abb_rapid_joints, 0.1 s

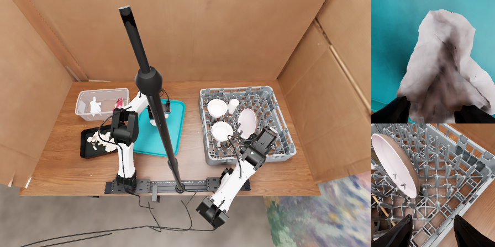R joints -42 37 47 -57 0 1, 159 -395 240, 52 -49 -70, -68 -73 0, 40. L joints -15 121 96 -60 0 64, 408 134 85, 7 -2 -100, -98 -17 -7, 44. Camera -158 -20 1018, 48 -3 -88, -3 -100 1
T_ROB_R: MoveAbsJ [-41.6,37.0,47.1,-56.9,0.0,0.8], vmax, fine, tool0;
T_ROB_R: g_MoveTo 39.6;
T_ROB_L: MoveAbsJ [-14.9,121.3,96.3,-60.2,-0.1,64.0], vmax, fine, tool0;
T_ROB_L: g_MoveTo 43.6;

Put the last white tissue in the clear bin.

T_ROB_R: g_MoveTo 40.1;
T_ROB_L: MoveAbsJ [-10.4,120.2,98.0,-62.0,1.3,56.2], vmax, fine, tool0;
T_ROB_L: g_MoveTo 0.0;
